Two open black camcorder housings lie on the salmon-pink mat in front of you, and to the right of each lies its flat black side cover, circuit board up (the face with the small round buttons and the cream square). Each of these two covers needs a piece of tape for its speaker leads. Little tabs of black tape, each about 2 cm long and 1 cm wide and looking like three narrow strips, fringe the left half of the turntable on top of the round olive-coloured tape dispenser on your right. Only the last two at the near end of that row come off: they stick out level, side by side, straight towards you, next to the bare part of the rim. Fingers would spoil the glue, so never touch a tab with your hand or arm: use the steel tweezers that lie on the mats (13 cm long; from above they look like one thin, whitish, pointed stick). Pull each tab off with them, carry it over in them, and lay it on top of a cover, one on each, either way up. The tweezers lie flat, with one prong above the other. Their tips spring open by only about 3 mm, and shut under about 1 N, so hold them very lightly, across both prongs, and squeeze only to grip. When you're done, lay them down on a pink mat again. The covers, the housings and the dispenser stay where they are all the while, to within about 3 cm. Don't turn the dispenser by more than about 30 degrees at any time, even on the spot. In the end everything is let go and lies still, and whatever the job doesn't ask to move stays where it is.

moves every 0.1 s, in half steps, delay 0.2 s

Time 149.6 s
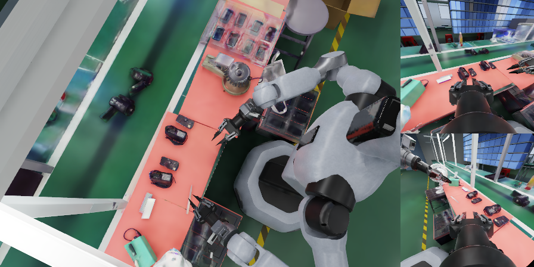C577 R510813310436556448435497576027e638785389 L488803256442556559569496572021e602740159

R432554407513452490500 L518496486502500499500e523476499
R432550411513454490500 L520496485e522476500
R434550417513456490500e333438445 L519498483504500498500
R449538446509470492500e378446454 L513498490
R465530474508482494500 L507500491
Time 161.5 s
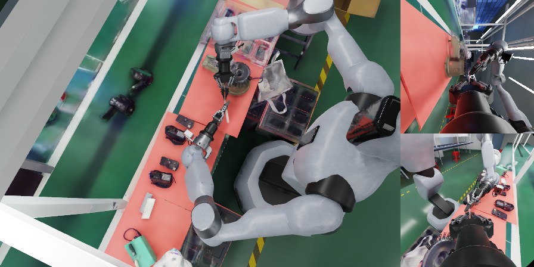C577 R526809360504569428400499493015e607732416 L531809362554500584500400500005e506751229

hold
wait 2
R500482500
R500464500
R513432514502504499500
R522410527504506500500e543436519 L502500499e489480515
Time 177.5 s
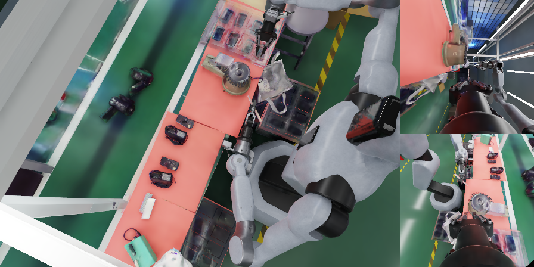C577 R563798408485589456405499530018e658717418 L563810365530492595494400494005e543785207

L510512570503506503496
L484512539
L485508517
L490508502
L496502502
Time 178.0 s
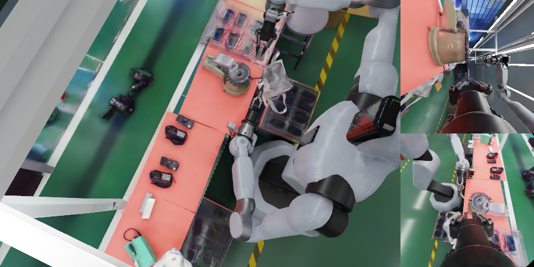C577 R563798408485589456405499530018e658717418 L570812381536487592496401488005e544792225

hold
hold
hold
hold
hold
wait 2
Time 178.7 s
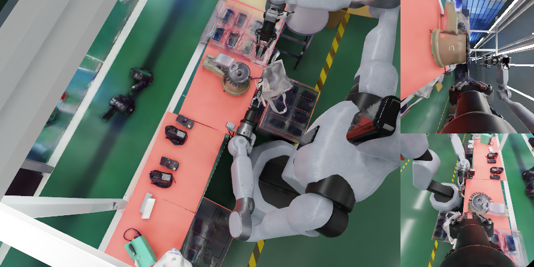C577 R563798408485589456405499530018e658717418 L569812382536487592496401488005e544792226

L496500502500500500514
L493500505
L493500505
L494498502500500500494
L494498502500500500491
L493500503500500500494
L494500502e486494504
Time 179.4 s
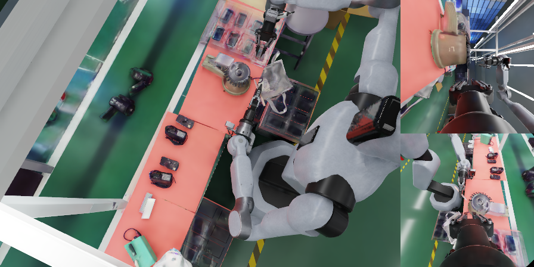C577 R563798408485589456405499530018e658717418 L569812382537487592495401488012e543792226

L494498502e488494503
hold
L499502498
L499504498
L499504498
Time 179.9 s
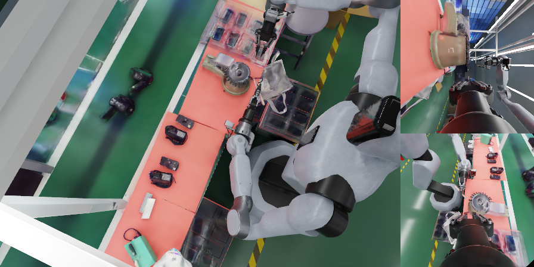C577 R563798408485589456405499530018e658717418 L568812383537487592495401488008e542791227

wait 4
L498502501
L494502502
L493500503
L493496505
L494494507
L492494508
L493494505e488494507
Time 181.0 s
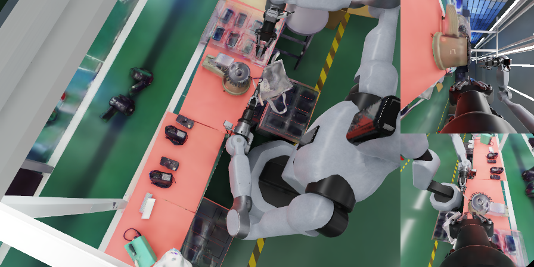C577 R563798408485589456405499530018e658717418 L567813383537488592496401489008e541791228

L495494504e489494505
hold
hold
hold
hold
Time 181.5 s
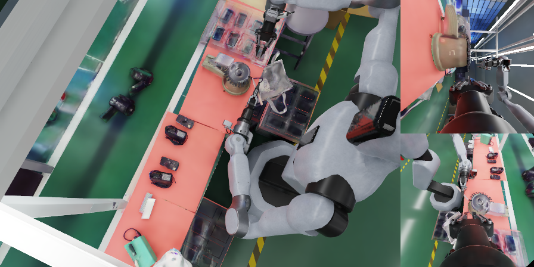C577 R563798408485589456405499530018e658717418 L566813384537488592495401488008e540791228

L500498500
L504498498
L507498495
L510498493
L515500494
L515500494
L511500495
L506500498
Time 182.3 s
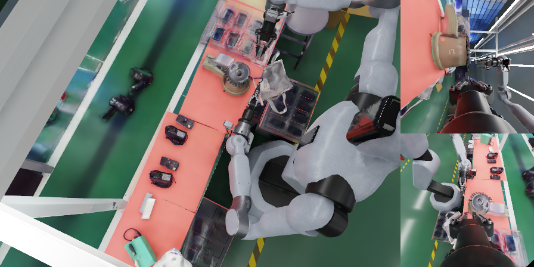C577 R563798408485589456405499530018e658717418 L567812383536487592495401488008e540791227

hold
hold
hold
hold
hold
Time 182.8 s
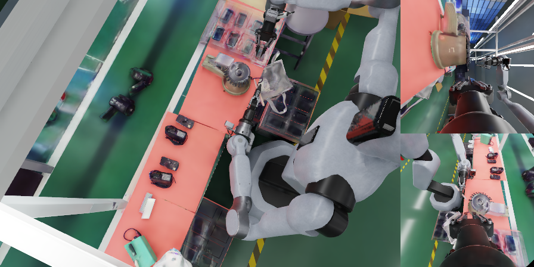C577 R563798408485589456405499530018e658717418 L568812383537487592495401488008e540791227

hold
L496500500
L494498501
L492498501
L488498503
L487498505
L487498505
L493498505
L495496504
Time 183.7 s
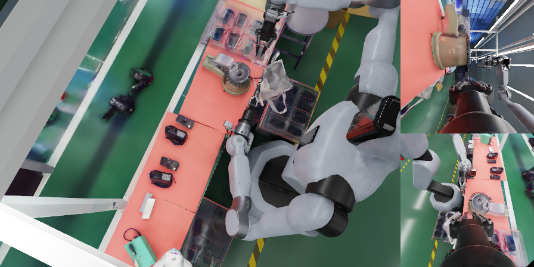C577 R563798408485589456405499530018e658717418 L567813383537488592496401489008e540790227

L497496503
L496496502
L494496502
L496496502
hold
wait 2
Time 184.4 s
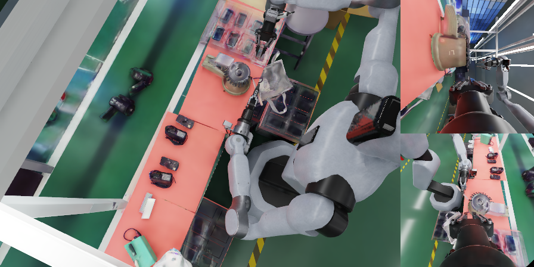C577 R563798408485589456405499530018e658717418 L566812383537488592496401488008e540790228

L498500501
L497500503
L494500502
L494500502
L496500502
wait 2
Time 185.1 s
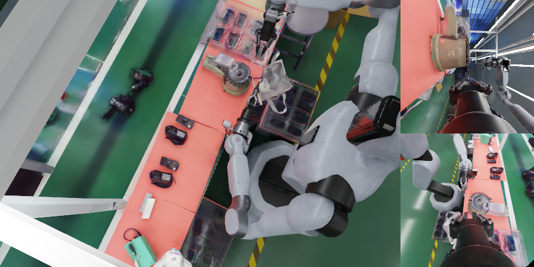C577 R563798408485589456405499530018e658717418 L565812384537487592495401488008e539790228

hold
hold
L496500502
L494500502
L493502503
L494502502
L496500502
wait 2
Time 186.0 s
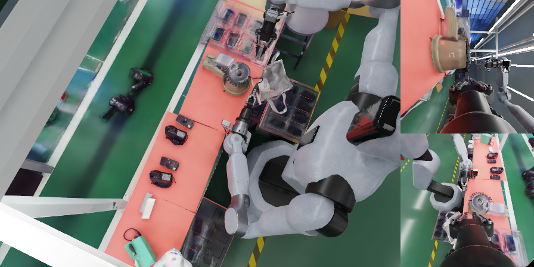C577 R563798408485589456405499530018e658717418 L564812384537488592495401488008e539790229

hold
hold
L500500500500500500493
L500500500500500500493
hold
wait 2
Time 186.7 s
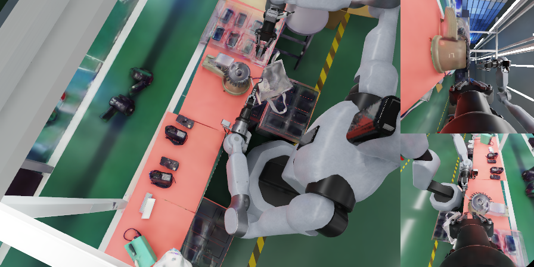C577 R563798408485589456405499530018e658717418 L564812384537488592495401488005e539790229

L500498500
L500496500
L502492499
L502488499
L504486498
L507484497
L513486490
L522488484e497494482
L524492485e497494484
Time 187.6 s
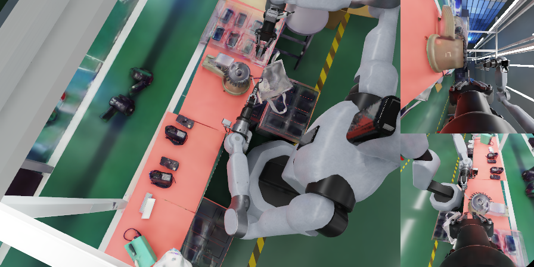C577 R563798408485589456405499530018e658717418 L565809384537487592496401488005e539790228

L523496488
L512498493
L507504495
L503504497
L503504497
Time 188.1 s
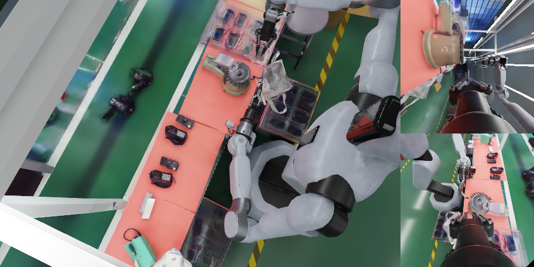C577 R563798408485589456405499530018e658717418 L568807382537487592495401488005e539789225

L503504497
L504504498
L504502498
hold
hold
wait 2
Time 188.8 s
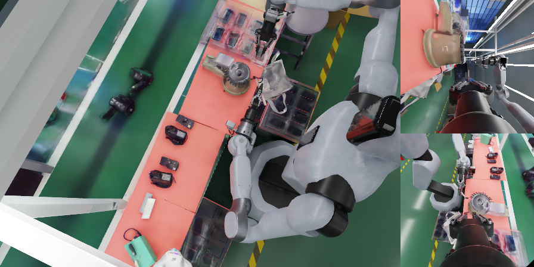C577 R563798408485589456405499530018e658717418 L569807382537487592495401488005e539788224

L489498483497496499496
L480496467497494497496
L457488434492488497496
L439482408490484496496
L423486396486482493496
L418494400485480491496e523452390
L411504403486478493496e528450401
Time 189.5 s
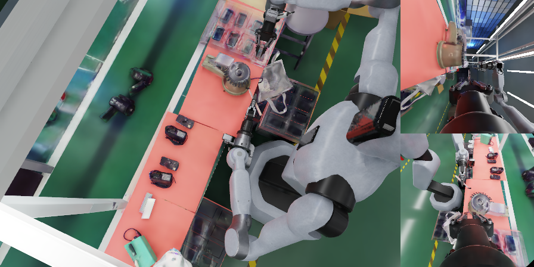C577 R563798408485589456405499530018e658717418 L559807366527494596493400496005e538782208

L411510403486478493496
L405514404484478494496
L407514405483478492496
L407514405483478492496
L407516405484478494496e516432441
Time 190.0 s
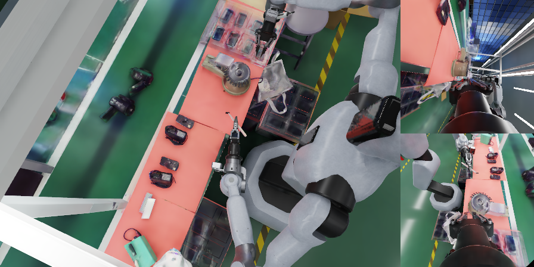C577 R563798408485589456405499530018e658717418 L533811339506508599484402509005e542765183

L405516404484478494496e518434449
L407516403483480492496
L407514403482480494496
L405516404482478494496
L405520404482478494496
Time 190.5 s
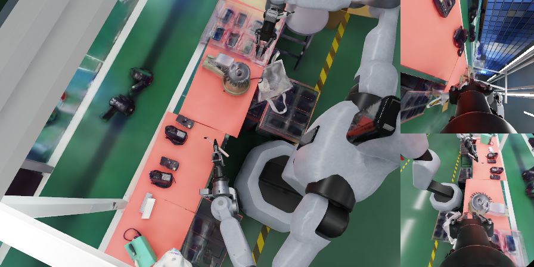C577 R563798408485589456405499530018e658717418 L512815316490521597475405518005e544749171

L403522404482478494496
L402532428487484495496e508492492
L404540454492490497496e509534505
L406546477498494501496
L411550490
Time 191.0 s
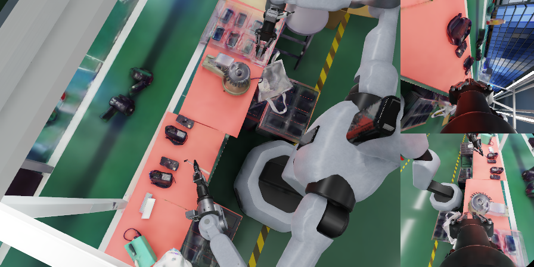C577 R563798408485589456405499530018e658717418 L490821296477535591466410526005e544737167

L429540502
L445530504
L467518505
L479512502
L490504502
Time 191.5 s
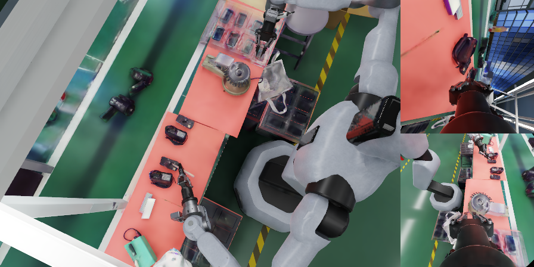C577 R563798408485589456405499530018e658717418 L474831294475536590466410526005e544751172

L494502502
hold
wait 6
L500504496500500500514
L499510494
L499510494
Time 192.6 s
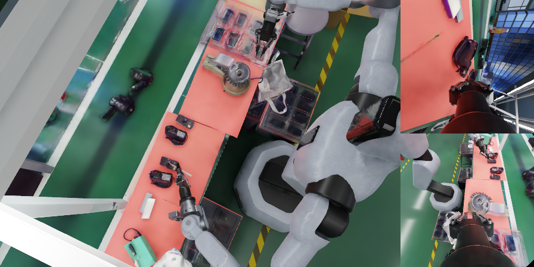C577 R563798408485589456405499530018e658717418 L472833295475536590466410526006e543753174

L501508497499500498493
L502504499499500498491
L500500500502498499494
L504498498
L509502496
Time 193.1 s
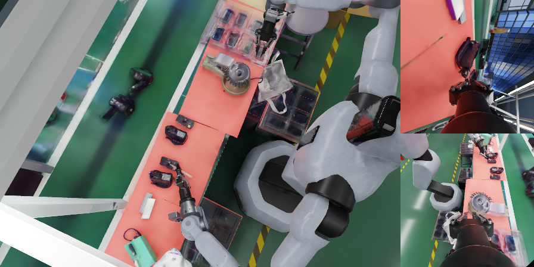C577 R563798408485589456405499530018e658717418 L472834294475536590466410526008e543754174

L511500495
L510498493
L512498493
L512498493
L516492491
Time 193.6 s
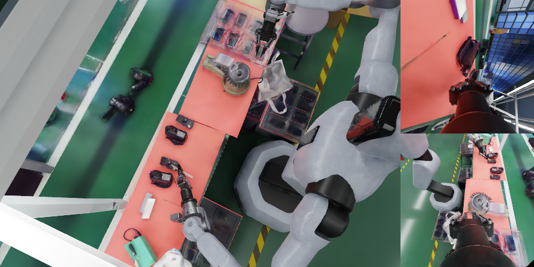C577 R563798408485589456405499530018e658717418 L474834293474535590465410526007e544752173

L518484490
L521476489
L521470489
L513478495
L504488500
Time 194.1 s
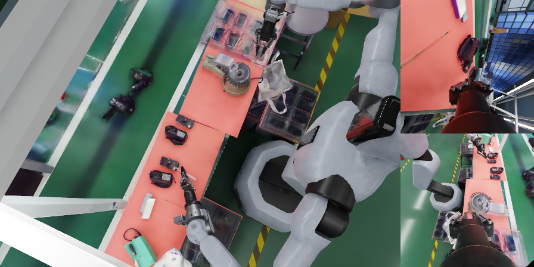C577 R563798408485589456405499530018e658717418 L479831290474536590465410526007e545747170

L501496502
L498496501
L498496501
hold
hold
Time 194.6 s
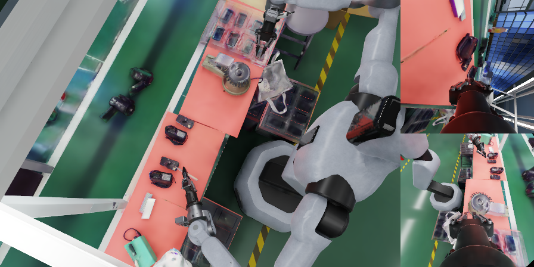C577 R563798408485589456405499530018e658717418 L479829290475535590465410526007e545745169

hold
L503500503499508507493
L509500505498516516493
L512500512498532531500
L520502517496546543500
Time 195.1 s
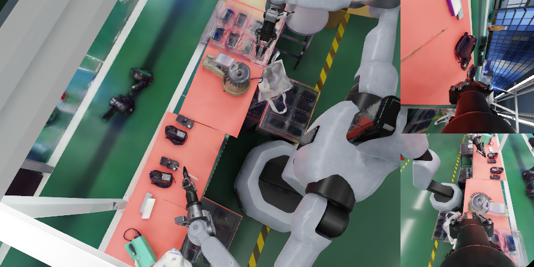C577 R563798408485589456405499530018e658717418 L480829291478535591472408528005e544746170

L517504519496550547500
L518504521497552549496
L518504521498552551496
L518504521498552551496e458508535
L518506523496552552496e454500535
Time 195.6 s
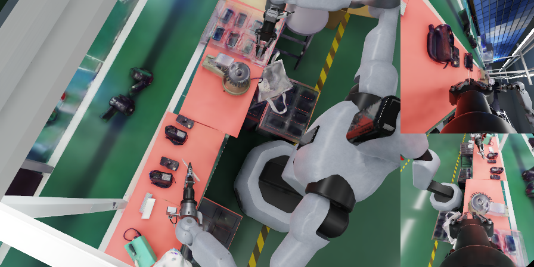C577 R563798408485589456405499530018e658717418 L488829296508534594529409531005e540752176

L521506524496552552496
L519518520497542540496
L515532515497532529496
L509540505498516516496
L503534501
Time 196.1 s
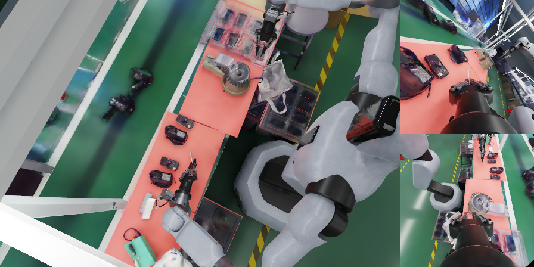C577 R563798408485589456405499530018e658717418 L493832300528543586569429513005e532754183

L502530495
L504524498
L502514499
L502508499e493494503
L501506497e493494503
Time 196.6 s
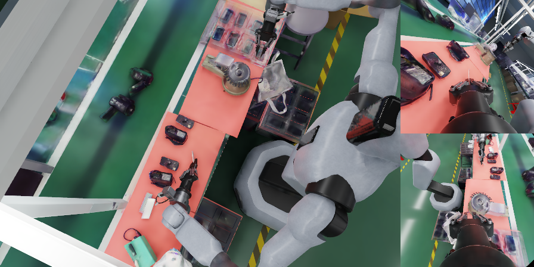C577 R563798408485589456405499530018e658717418 L493838301530545584573432510005e531757186

L498504496
L497502497
L499502498
hold
L499502498499500498514
L500502500499500498512
L501502502500500500510
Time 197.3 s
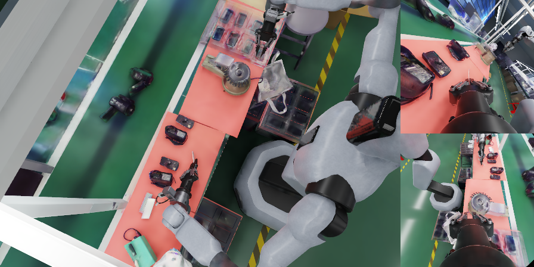C577 R563798408485589456405499530018e658717418 L494838300530545584572432511006e530756186

hold
hold
hold
hold
L497500499500502504500
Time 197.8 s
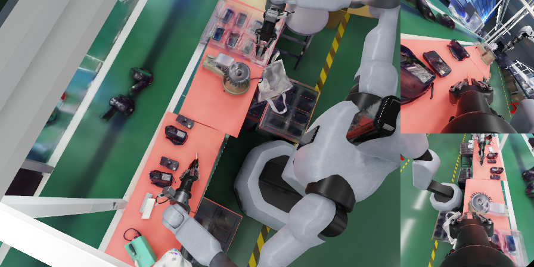C577 R563798408485589456405499530018e658717418 L493839300530545584572432511016e530756186

L495500498501504508500
L486496493503510516500
L478496490502514525500
L471478482503512527500
L471458473501510523500
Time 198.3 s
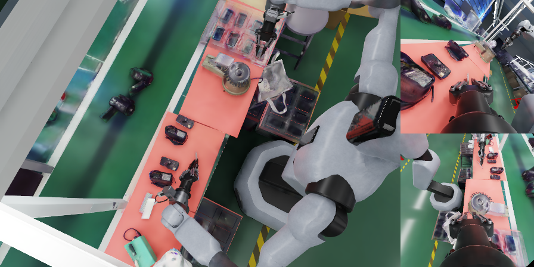C577 R563798408485589456405499530018e658717418 L492839300531547583580440504016e530754186

L474430465502506514500
L480408467502502506500
L485426474
L489448485
L496476495
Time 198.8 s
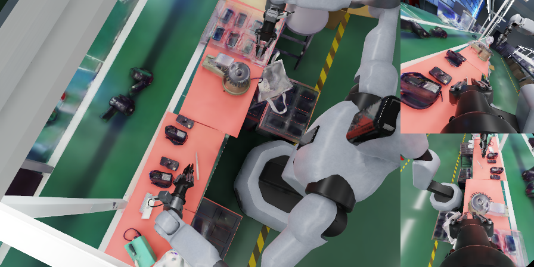C577 R563798408485589456405499530018e658717418 L488825293530550582586449500016e530747181

L495488498
L497496499
L497496499
L496496500
L496496500
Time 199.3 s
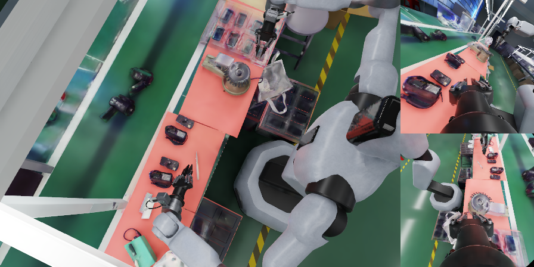C577 R563798408485589456405499530018e658717418 L487821292530549582586449500016e530744179

L497496499
hold
hold
hold
hold
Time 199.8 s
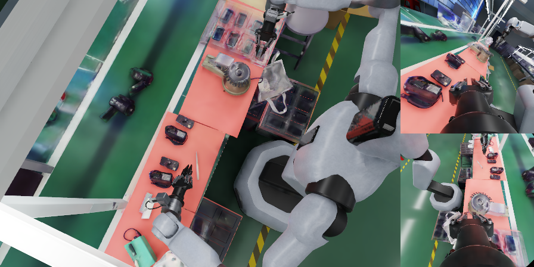C577 R563798408485589456405499530018e658717418 L487821291529550582586449500016e530744179

hold
hold
hold
hold
hold
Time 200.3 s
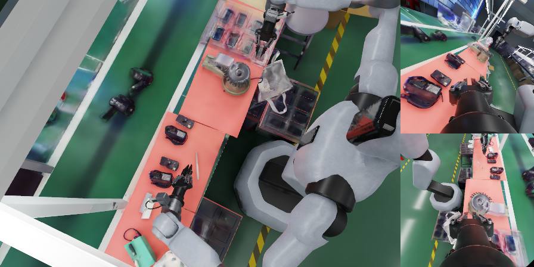C577 R563798408485589456405499530018e658717418 L487821291529549582586449500016e530744179

hold
hold
hold
hold
hold
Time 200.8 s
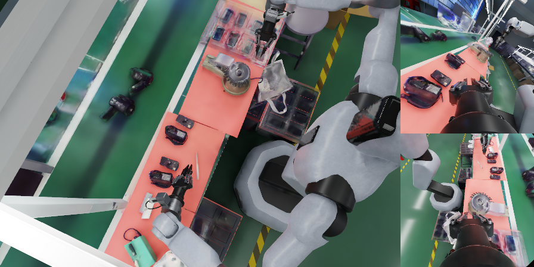C577 R563798408485589456405499530018e658717418 L487821291529549582586449500016e530744179

done
